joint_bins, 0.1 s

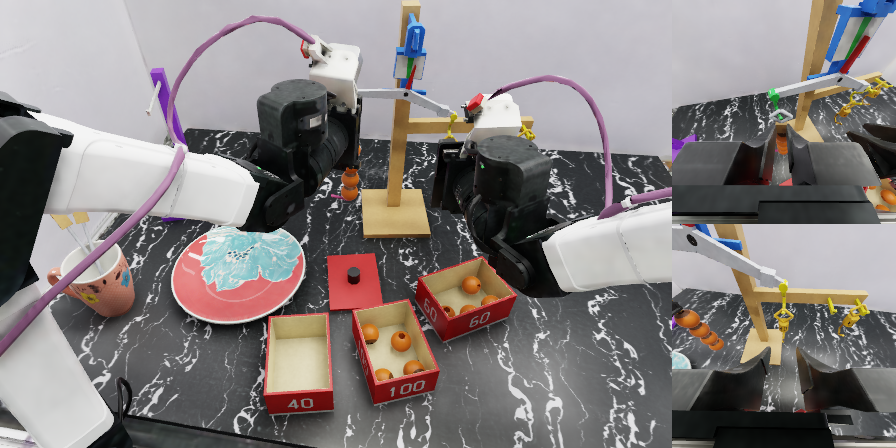R joints 36 99 49 43 25 3, 439 -71 165, 98 18 -10, 19 -98 1, 42. L joints -32 95 56 35 -21 1, 451 91 217, 98 -19 -7, -19 -98 -2, 15. Camera -106 12 552, 72 13 -68, 16 -99 -2

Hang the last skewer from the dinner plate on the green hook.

128 128 128 128 128 128 119 129 130 129 129 127 128 0
